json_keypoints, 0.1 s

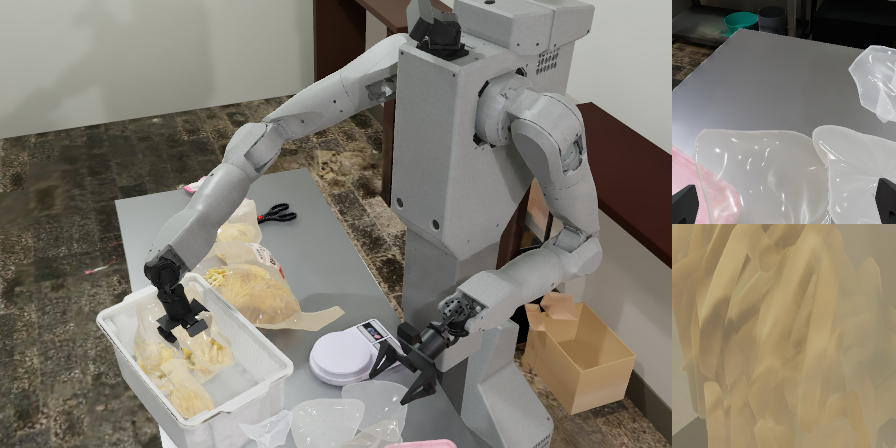R 638 -215 74, -15 25 -96, 99 -3 -17, 71. L 448 252 183, 93 1 -37, 1 -100 -1, 89. Base. Head -42 63. Camera 1209 1013 1315, -52 -64 -56, -77 63 0
{"right": {"points": [656.9, -244.4, 189.0, 593.8, -213.3, 81.8, 683.1, -216.1, 66.6]}, "left": {"points": [336.1, 250.6, 226.9, 448.2, 197.4, 182.4, 447.3, 306.4, 183.3]}, "base": [0.0, 0.0, 0.000], "head": [-0.731, 1.100]}

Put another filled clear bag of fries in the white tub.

{"right": {"points": [657.0, -244.4, 189.1, 594.6, -213.3, 81.7, 682.5, -216.0, 66.9]}, "base": [-0.2, 0.0, 0.000]}
